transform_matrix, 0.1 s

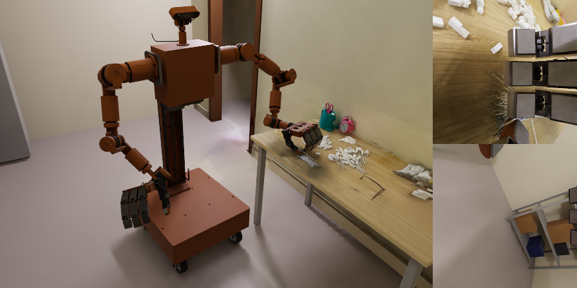R 505 -447 17, 58 15 -80, -16 98 6, 114, tips -129 -30 147, -226 -162 111, -205 -196 107, -176 -221 95. L 527 475 32, 19 8 -98, 79 59 20, 4, tips -136 71 117, -104 75 109, -79 99 109, -56 123 98. Base. Camera 1587 -909 987, -72 52 -47, 58 81 0
right matrix: -0.797 -0.161 0.582 0.505 -0.091 0.985 0.148 -0.447 -0.597 0.065 -0.799 0.017; gripper: 0.114; thumb: -0.129 -0.030 0.147; index: -0.226 -0.162 0.111; middle: -0.205 -0.196 0.107; ring: -0.176 -0.221 0.095
left matrix: -0.589 0.786 0.189 0.527 0.807 0.586 0.076 0.475 -0.051 0.197 -0.979 0.032; gripper: 0.004; thumb: -0.136 0.071 0.117; index: -0.104 0.075 0.109; middle: -0.079 0.099 0.109; ring: -0.056 0.123 0.098
base: 0.000 0.000 0.000

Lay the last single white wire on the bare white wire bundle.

right matrix: -0.798 -0.162 0.581 0.505 -0.092 0.985 0.147 -0.447 -0.596 0.064 -0.801 0.016; index: -0.225 -0.162 0.112
left matrix: -0.589 0.786 0.189 0.528 0.807 0.586 0.076 0.475 -0.051 0.197 -0.979 0.026; gripper: 0.003; thumb: -0.136 0.070 0.117; index: -0.103 0.075 0.108
base: 0.000 0.000 0.001
